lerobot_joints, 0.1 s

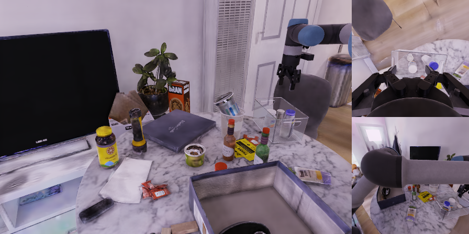R joints -226 -40 47 -96 -90 79, 664 -488 216, 0 0 -100, -82 57 1, 85. Camera 265 604 582, 66 -60 -44, -69 -73 -3
{"j1.pos": -225.8, "j2.pos": -40.0, "j3.pos": 46.7, "j4.pos": -96.3, "j5.pos": -89.8, "j6.pos": 79.0, "grip.pos": 100}

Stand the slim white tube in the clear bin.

{"j1.pos": -225.8, "j2.pos": -40.3, "j3.pos": 46.4, "j4.pos": -96.1, "j5.pos": -89.8, "j6.pos": 79.0, "grip.pos": 100}
